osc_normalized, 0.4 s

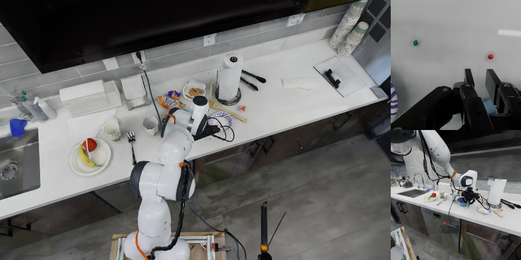R 600 -166 66, -1 3 -100, -37 93 3, 21. Camera -52 -147 1360, 47 -1 -88, -1 -100 0

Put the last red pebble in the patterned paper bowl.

[-0.075, 0.085, -0.116, -0.002, 0.001, 0.101, 0.52]
